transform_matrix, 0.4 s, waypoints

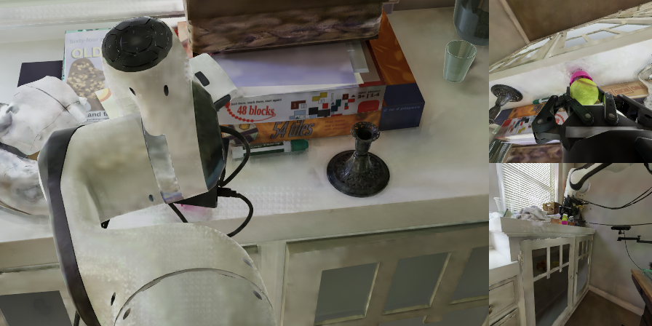R 719 -153 52, 32 -18 -93, 47 88 0, 64. Camera 88 -14 770, 63 -23 -74, -34 -94 0
matrix: -0.822 0.469 0.324 0.719 0.434 0.883 -0.176 -0.153 -0.369 -0.003 -0.930 0.052; gripper: 0.064

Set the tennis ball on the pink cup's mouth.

matrix: -0.818 0.475 0.325 0.713 0.440 0.880 -0.179 -0.152 -0.371 -0.003 -0.929 0.050; gripper: 0.082
